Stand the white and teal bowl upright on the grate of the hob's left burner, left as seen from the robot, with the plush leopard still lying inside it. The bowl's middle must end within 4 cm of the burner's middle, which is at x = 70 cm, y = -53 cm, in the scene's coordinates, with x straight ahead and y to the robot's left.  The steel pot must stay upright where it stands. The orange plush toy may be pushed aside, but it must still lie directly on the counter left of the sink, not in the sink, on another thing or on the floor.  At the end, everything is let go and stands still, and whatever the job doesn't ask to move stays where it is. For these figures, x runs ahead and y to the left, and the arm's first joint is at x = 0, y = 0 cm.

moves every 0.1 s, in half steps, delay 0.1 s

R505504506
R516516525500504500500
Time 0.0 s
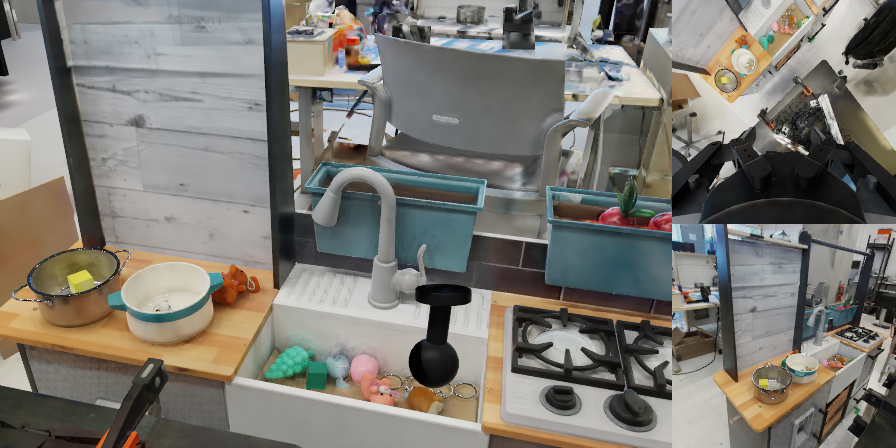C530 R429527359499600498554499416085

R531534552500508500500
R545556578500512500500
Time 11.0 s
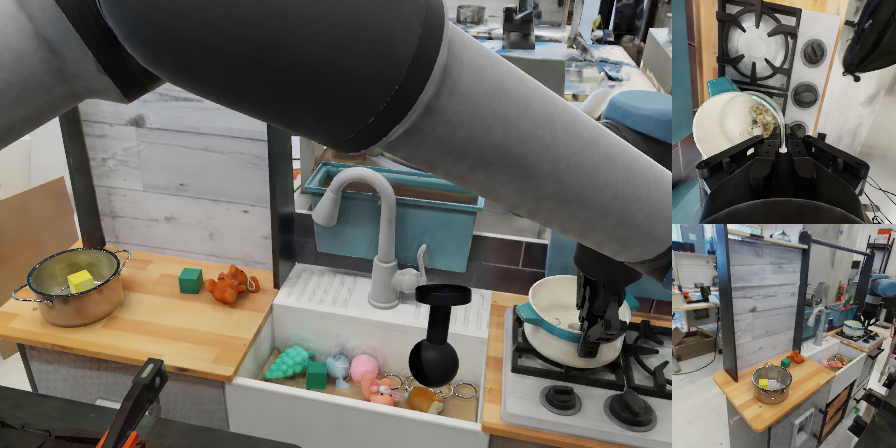C530 R579630395500600500490500401005

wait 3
R500498500500500500527
R500498500500500500527
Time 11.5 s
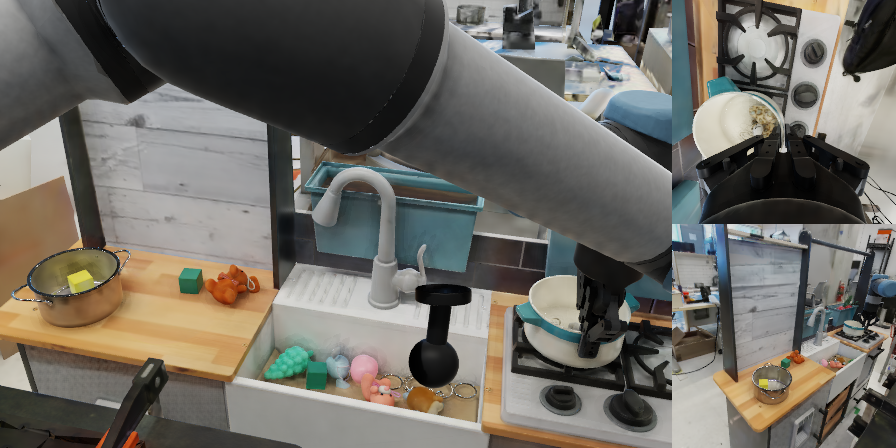C530 R579630395500600500490500401005

R500490500500500500527
R500484500500500500515
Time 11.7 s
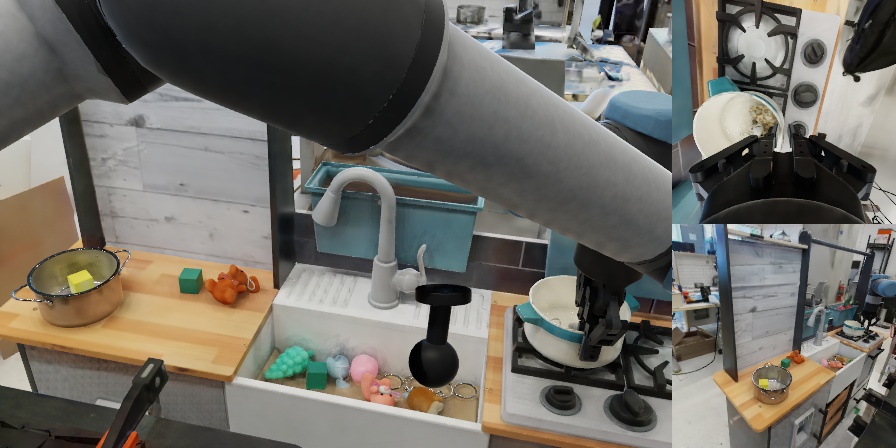C530 R579630395500600500490500401023

R500456500500500500508
R500432500500500500506
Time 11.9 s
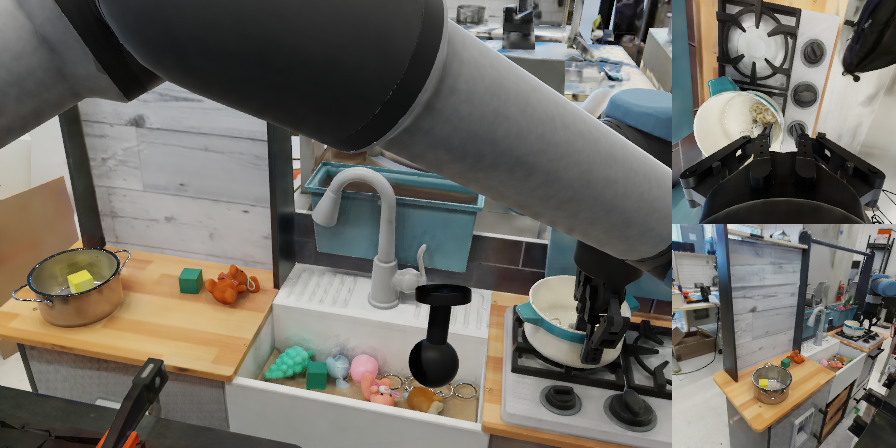C530 R579629395500600500490500401032

R496408496500500498536
R489406491500500498531
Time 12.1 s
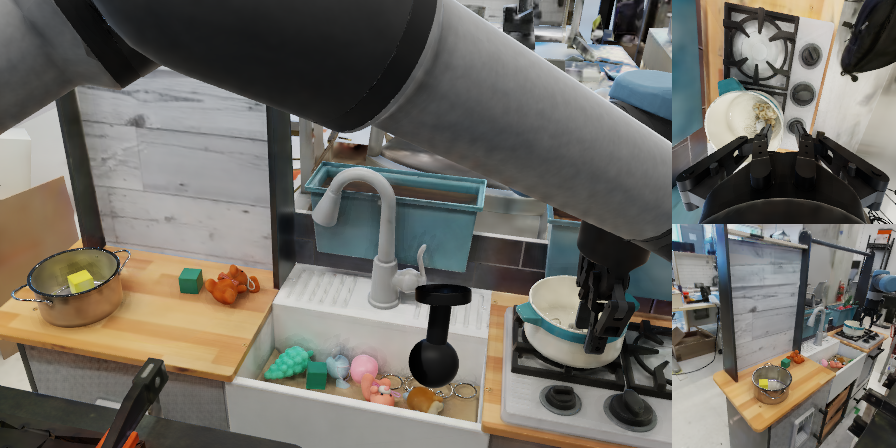C530 R579623395500600500490500401038

R479412486500500498540
R472422482502500500534
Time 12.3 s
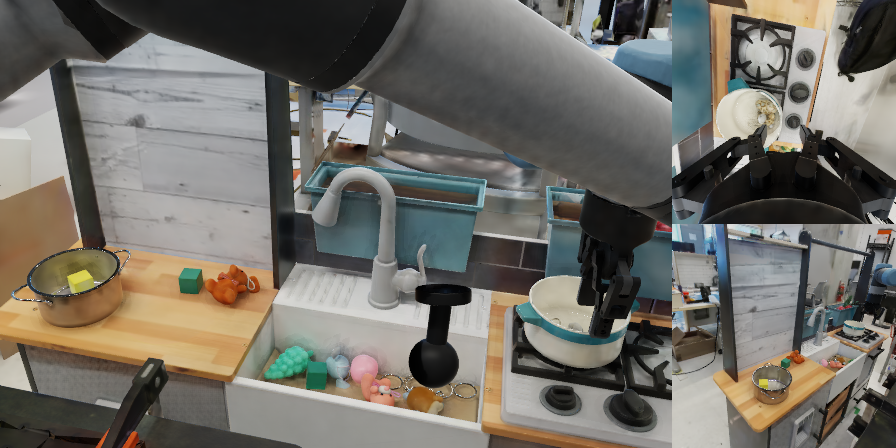C530 R577615394500600500490500401058

R479450486502500500520
R491472493502500500507
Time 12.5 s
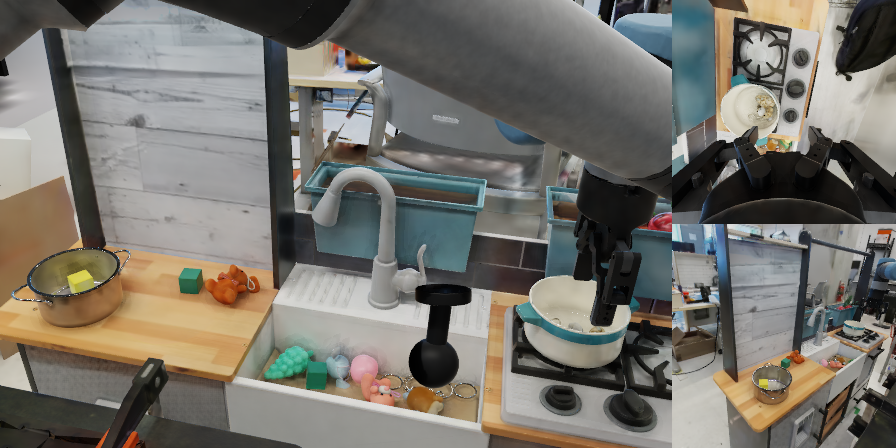C530 R575610392500600500490500401081

R502490500
R502490500
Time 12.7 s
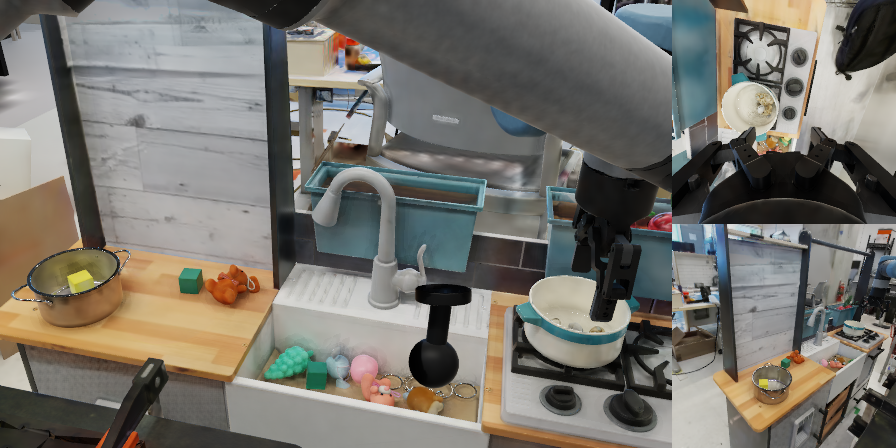C530 R574608392500600500490500401085

R502490500
R500492500
R500494500
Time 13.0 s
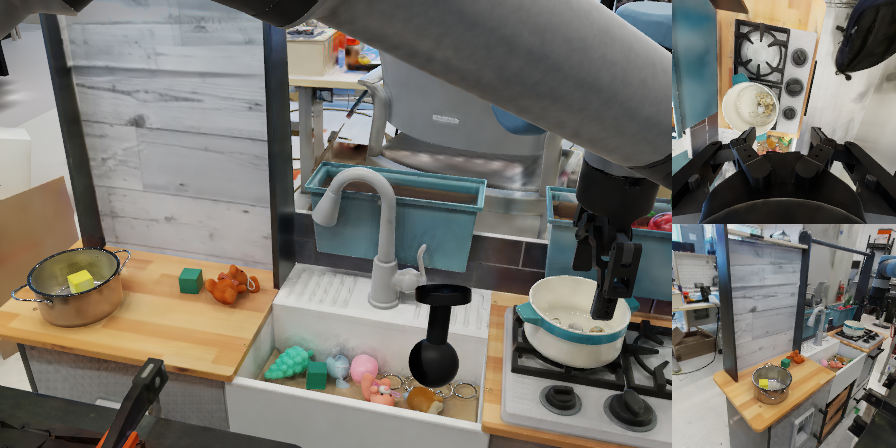C530 R574608392500600500490500401084

R500496500
hold
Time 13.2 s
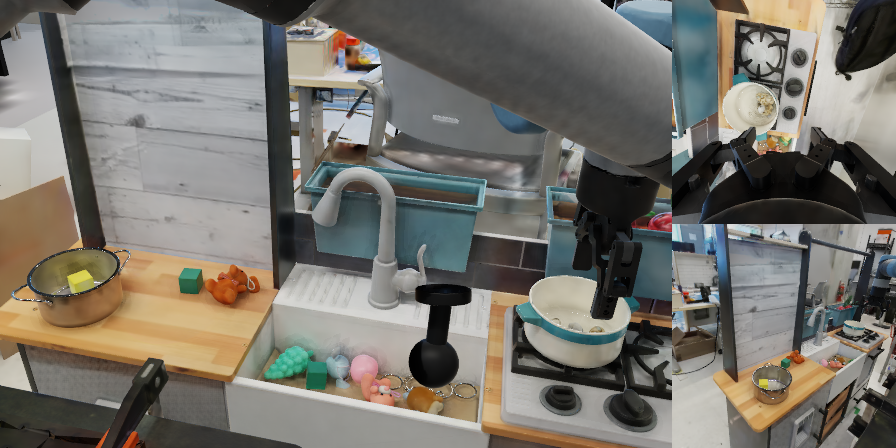C530 R574608392500600500490500401084

hold
hold
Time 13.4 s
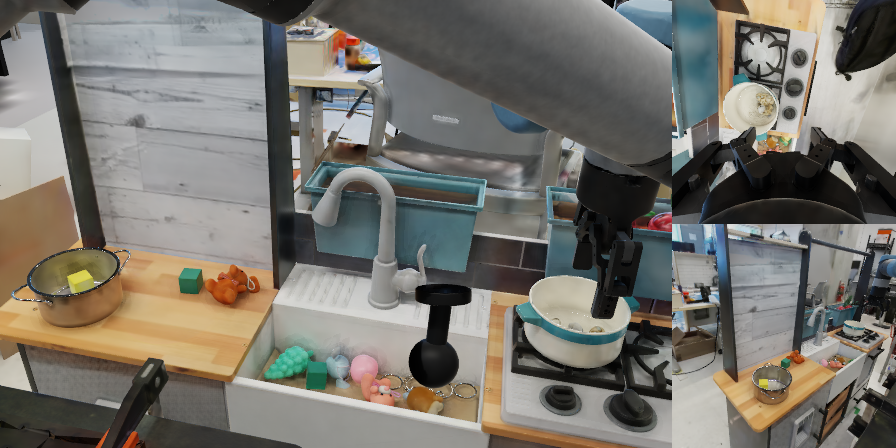C530 R574607392500600500490500401084

hold
hold
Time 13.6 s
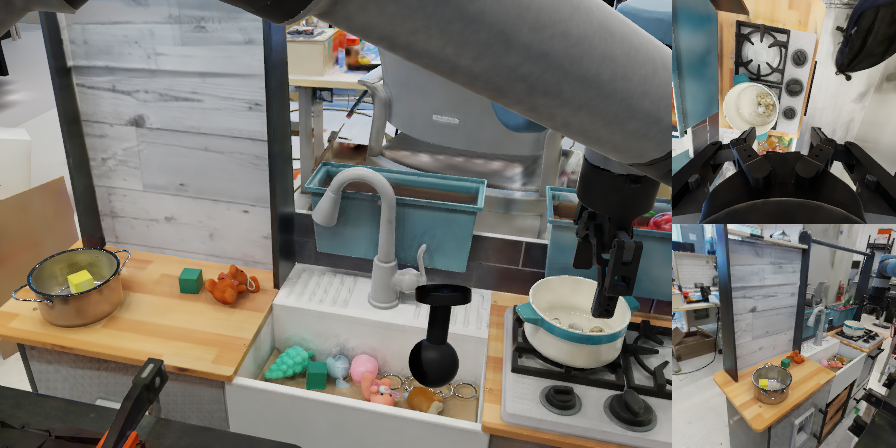C530 R574607392500600501490501401084

hold
hold
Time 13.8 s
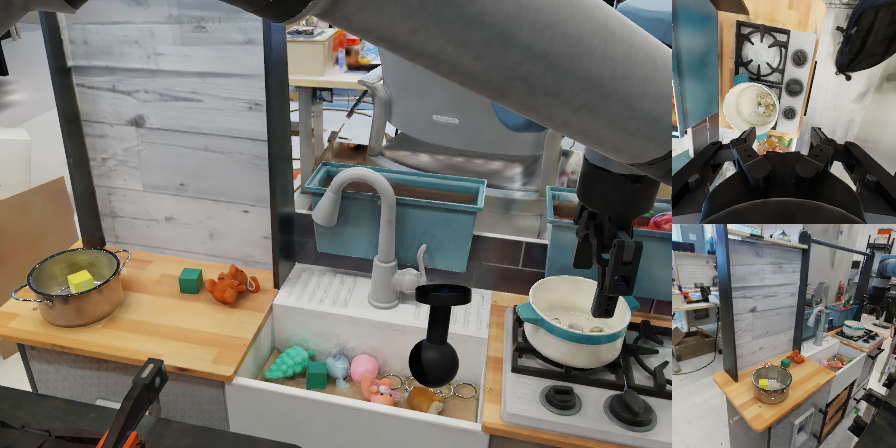C530 R574607392500600501490501401084

hold
hold
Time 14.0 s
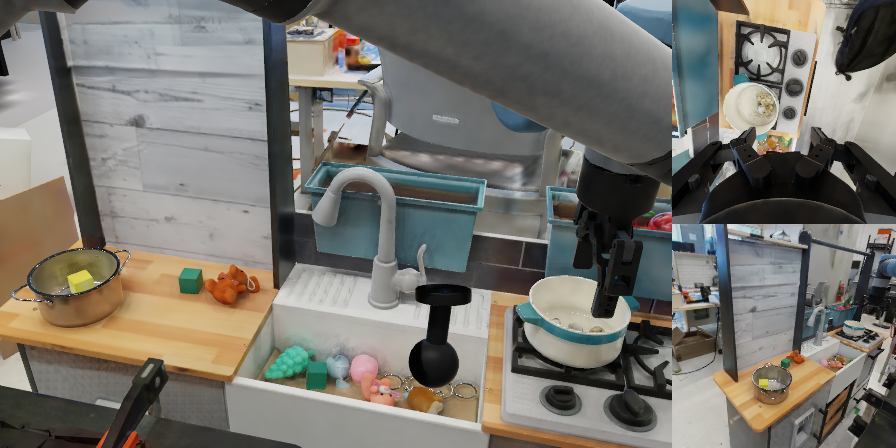C530 R574607392500600501490501401084

hold
hold
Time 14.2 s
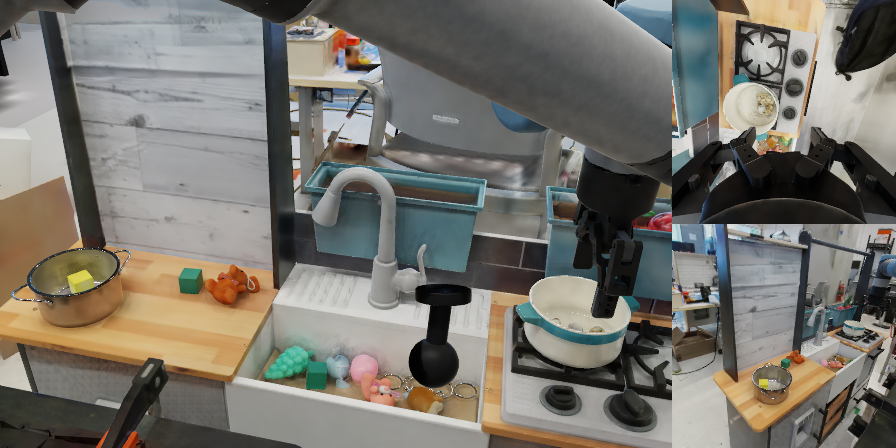C530 R574607392500600501490501401084

done
